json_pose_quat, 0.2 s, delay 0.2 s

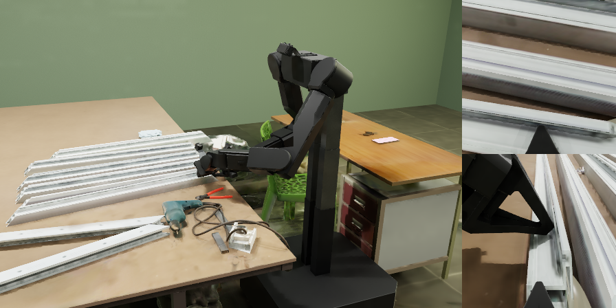R 369 -120 35, 97 15 -20, 15 -99 0, 0. L 441 -111 48, 23 -70 -67, -95 -31 -1, 0. Camera 947 1683 820, -32 -88 -34, -94 34 0
{"right": {"position": [0.369, -0.120, 0.035], "rotation": [0.048, -0.773, -0.057, -0.630], "gripper": 0.000}, "left": {"position": [0.441, -0.111, 0.048], "rotation": [0.236, 0.739, -0.538, 0.330], "gripper": 0.000}}

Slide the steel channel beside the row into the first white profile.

{"right": {"position": [0.377, -0.122, 0.033], "rotation": [0.048, -0.775, -0.056, -0.628]}, "left": {"position": [0.438, -0.103, 0.033], "rotation": [0.231, 0.747, -0.538, 0.315]}}
